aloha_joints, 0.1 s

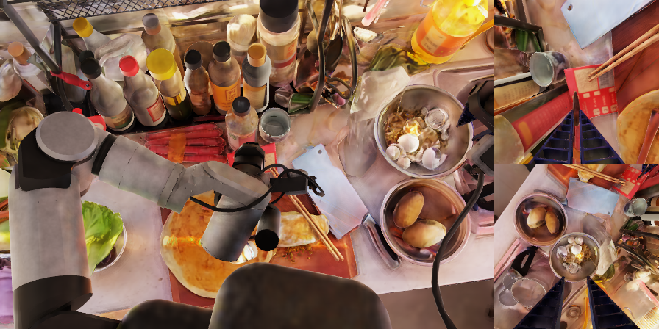R joints -117 -79 101 -80 -124 83 144, 424 -278 323, -5 19 -98, 50 85 14, 32. L joints -76 41 -85 -123 35 87 66, 360 57 102, 50 -5 -86, -86 -13 -49, 10. Camera 137 27 1096, 21 4 -98, 18 -98 0
[-1.321, 0.723, -1.482, -2.154, 0.619, 1.516, 1.147, 0.09, -2.048, -1.377, 1.757, -1.404, -2.169, 1.449, 2.517, 0.31]

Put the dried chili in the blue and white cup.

[-1.471, 0.624, -1.614, -2.105, 0.591, 1.465, 1.294, 0.07, -2.048, -1.377, 1.757, -1.404, -2.169, 1.449, 2.517, 0.31]
